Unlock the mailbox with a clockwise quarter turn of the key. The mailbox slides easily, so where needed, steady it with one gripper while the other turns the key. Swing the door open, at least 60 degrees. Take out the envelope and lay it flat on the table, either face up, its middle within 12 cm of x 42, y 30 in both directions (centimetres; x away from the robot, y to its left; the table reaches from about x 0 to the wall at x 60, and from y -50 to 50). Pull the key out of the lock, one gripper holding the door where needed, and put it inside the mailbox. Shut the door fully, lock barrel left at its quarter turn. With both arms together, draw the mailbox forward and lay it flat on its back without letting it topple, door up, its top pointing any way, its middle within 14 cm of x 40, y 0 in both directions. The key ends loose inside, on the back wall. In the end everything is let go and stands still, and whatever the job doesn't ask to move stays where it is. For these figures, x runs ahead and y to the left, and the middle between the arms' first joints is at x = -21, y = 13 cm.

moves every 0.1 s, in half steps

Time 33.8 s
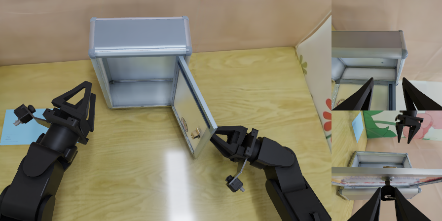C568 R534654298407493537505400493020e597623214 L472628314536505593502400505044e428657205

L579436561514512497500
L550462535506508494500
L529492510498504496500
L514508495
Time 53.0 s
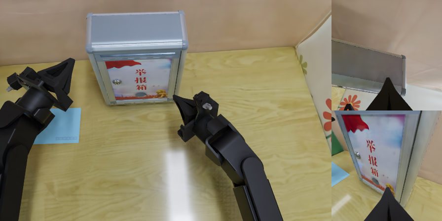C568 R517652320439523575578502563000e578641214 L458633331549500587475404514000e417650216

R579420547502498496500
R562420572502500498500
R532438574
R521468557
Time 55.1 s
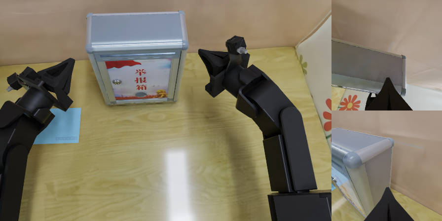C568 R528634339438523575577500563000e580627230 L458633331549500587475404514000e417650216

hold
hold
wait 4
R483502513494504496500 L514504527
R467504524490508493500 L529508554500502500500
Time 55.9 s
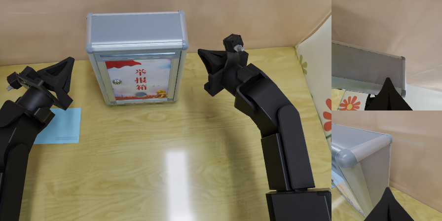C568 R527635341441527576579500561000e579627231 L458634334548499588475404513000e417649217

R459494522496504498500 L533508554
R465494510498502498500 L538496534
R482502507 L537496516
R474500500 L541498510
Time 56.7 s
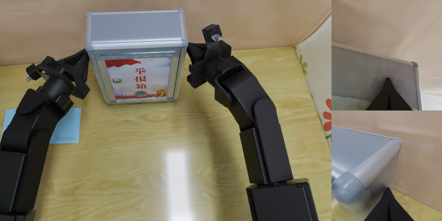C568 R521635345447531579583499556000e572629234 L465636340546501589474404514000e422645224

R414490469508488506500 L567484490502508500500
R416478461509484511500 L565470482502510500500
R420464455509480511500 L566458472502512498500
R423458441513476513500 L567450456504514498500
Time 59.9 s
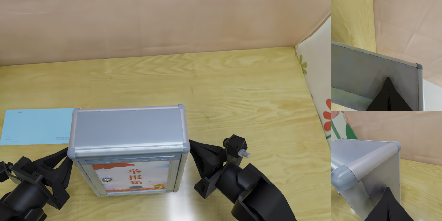C568 R520634288433528569575523562000e587645189 L465634284546530583486410541000e422662188

R460504532478488503500 L547496551477512489500
R461504510486490503500 L548496529485512489500e549488551
R459506508492490504500 L549500525488512491500e542490538
R458506506494490504500 L547500523490510491500
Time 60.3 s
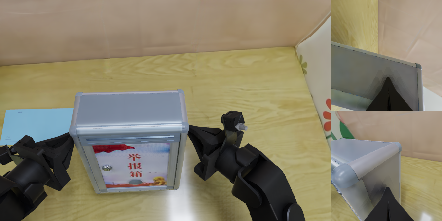C568 R519634295434534566575528560000e586643197 L464635292547537580483414549000e428660198

R457510512492490504500 L548502529488512493500
R458508498494490504500 L549502513492512494500
R458510494496488504500 L550502509496512494500
R456506493498488506500 L550500509496512494500
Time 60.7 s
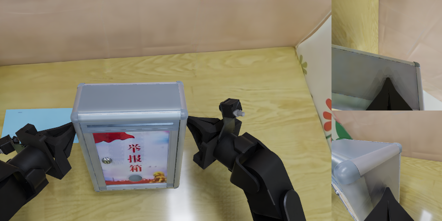C568 R519635299434536566575530559000e585643202 L464635296547539579483416551000e428658202

R456510495496488506500 L549502511496512494500
R456510493498488504500 L550504509496512494500
R456510491498488504500 L550502507496512494500
R454510491498490504500 L550504507496514496500
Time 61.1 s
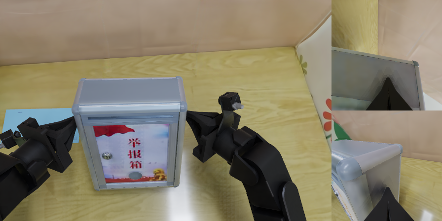C568 R519635302434537565575531559000e584642204 L464636299547539579482416552000e428658204

R454510491498488504500 L550504507496514496500
R455508485498488504500 L550502499496514496500
R455506479498488504500 L548500493496514496500
R453504477500488504500 L549498491498514496500
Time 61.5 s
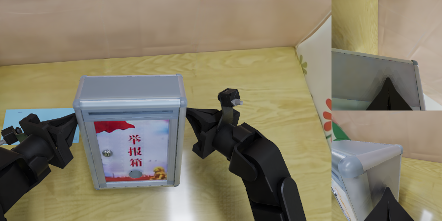C568 R519636304434537565575531558000e583642206 L464636301547540579482417552000e428657206

R453504477500488504500 L549498491498512496500
R453504477500488504500 L549498491498512496500
R453504477500488504500 L549498491498514494500
R453504477500488504500 L549496491498514494500
R455504477500488504500 L549498491498512496500
R452506499498488504500 L549498513498512496500
R451506521498488504500 L548500535498512496500
R448512533498488504500 L547506547496514496500
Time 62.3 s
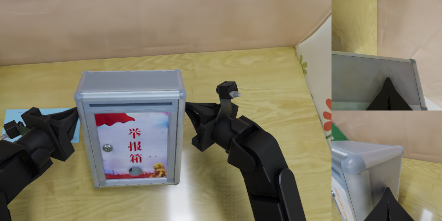C568 R519637308434538565575532558000e582641209 L464638306547540579481417553000e428656208

R446510533500488504500 L549504547496514496500
R444512531500488504500 L551506545498514498500
R440512531500488506500 L553506545498514496500
R437522522498488506500 L556516535496514496500
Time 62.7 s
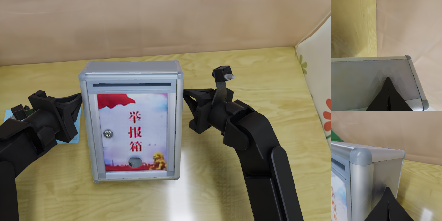C568 R519642318435540564576533557000e579640216 L464642316547542577481419555000e426652214

R435530514498488506500 L558524529496512496500
R434538504498486506500 L561534518496514496500
R432546500498486504500 L563542512494514496500
R430548494498486504500 L566544506496514498500
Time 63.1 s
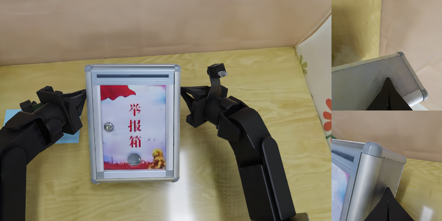C568 R519652323435542563576534555000e576639220 L463651321546544577481420557000e424651216

R428542492496486504500 L568538502496514496500
R426540490498486504500 L570540496496516494500
R424536490500486506500 L570540494498516494500
R423536484500484506500 L571538490496514494500
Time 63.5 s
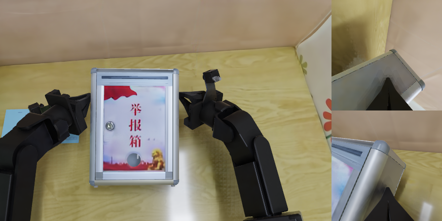C568 R519663324437546562577535553000e574640221 L463662323546547575482422559000e423651216

R421536481500484506500 L573538488496514494500
R421528479502484508500 L575530486498514492500
R421522479503484510500 L575524484498514492500
R419516477503484510500 L575518482498514494500e512500503
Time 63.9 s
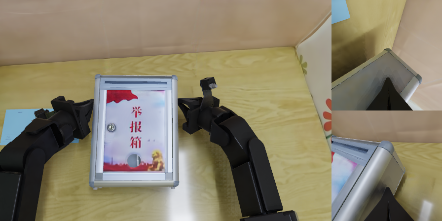C568 R519671324437547562577535552000e573640222 L464671323546548575482423561000e423652215

R419514475501484510500 L575516482498516494500e512498505
R417510479504484508500 L575512486500516492500
R415508483504484508500 L575512490500514492500
R443498489502484508500 L551502491498514492500
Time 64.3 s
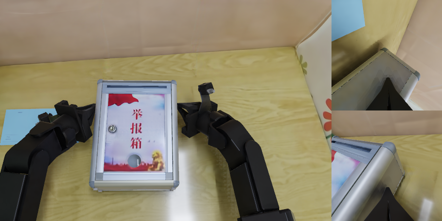C568 R519677323437548560577536552000e572640222 L464676323547549573483424562000e421651215

R470482496502484506500 L528488496500514492500
R498470506502488504500 L504476500502512492500
R529468512502492502500 L482474505502508494500
R531468514 L485474509
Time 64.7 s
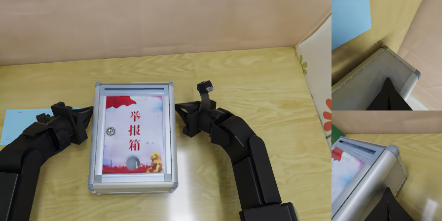C568 R518675323431547554572538558000e572638224 L462676321553548570483425564000e418651214

R552464503514502503500 L474458498510502501500
R569464482520502507500 L455446483516500501500
R577460450518504505517 L458436458522498501517
R564452430516506501517 L484442431518500501517
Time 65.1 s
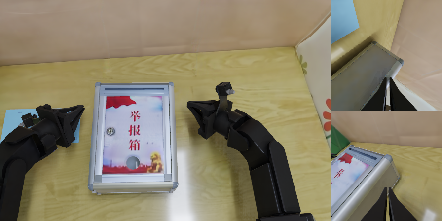C568 R527667319430538560571535561009e579638218 L457668315553542574484420558010e414654208

R539436418518500499531 L507434422518502499529e510536424
R529424422520498501519 L504418430522500499519e514530433
R534418428522500501527 L502414434524498499527
R538424424522500499519 L516416427522502499519
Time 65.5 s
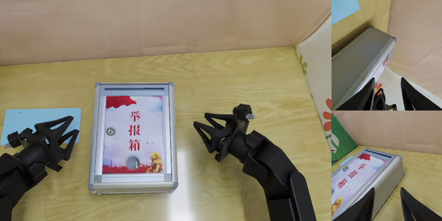C568 R532656305429530564571528565044e587641202 L457657301552535578485414548044e414659195

R527454447514500499510 L513446455514502499510
R515476477 L507468484508502496500
R508486498 L504490502
R508486498 L502492504
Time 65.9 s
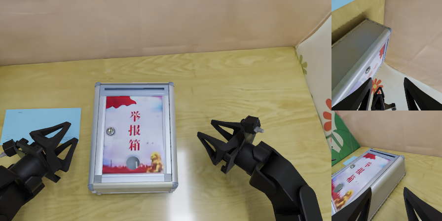C568 R533653300429528564570526566049e590640196 L458652296552532579486412545049e414661190

R510488499 L502492504
R510488499 L502490504
R510492499 L502492504
R508494500 L502492504
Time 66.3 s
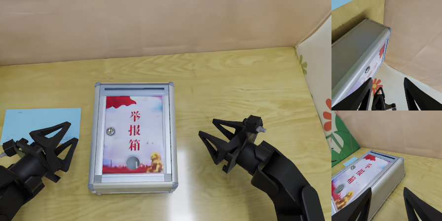C568 R534652300429528565571525566049e591640196 L458652296553531579485412545049e414661190

R506496500 L502494502
L502496502
hold
hold
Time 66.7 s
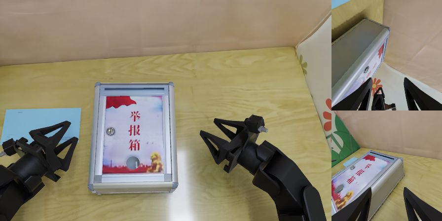C568 R534651300429528565571525566049e591640196 L458652297553531579485412544049e414660191

hold
hold
hold
hold
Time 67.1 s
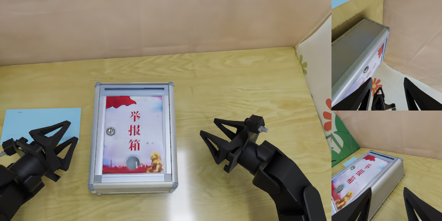C568 R535651300429527565571525566049e591640196 L458651297553531579485412544049e414660191

hold
hold
hold
hold
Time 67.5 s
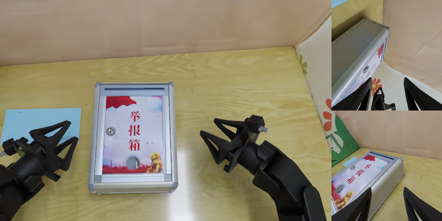C568 R535651300429527565571525566049e591640196 L458651297553531579485412544049e414660191

hold
hold
hold
hold
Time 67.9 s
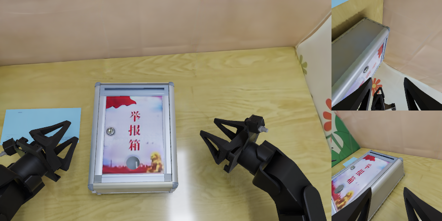C568 R535651300429527565571525566049e591640196 L458651297553531579485412544049e414660191

done
